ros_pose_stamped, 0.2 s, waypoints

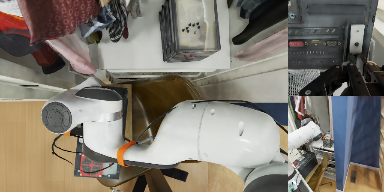R 342 457 -73, 17 5 -98, -29 96 -1, 13. Camera 372 317 731, 5 -7 -100, 37 -93 8
pose: {position: {x: 0.3420, y: 0.4566, z: -0.0727}, orientation: {x: -0.147, y: 0.985, z: 0.011, w: 0.090}}
gripper: {position: 0.0132}

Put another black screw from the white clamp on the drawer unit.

pose: {position: {x: 0.3420, y: 0.4605, z: -0.0762}, orientation: {x: -0.143, y: 0.985, z: 0.012, w: 0.093}}
gripper: {position: 0.0129}
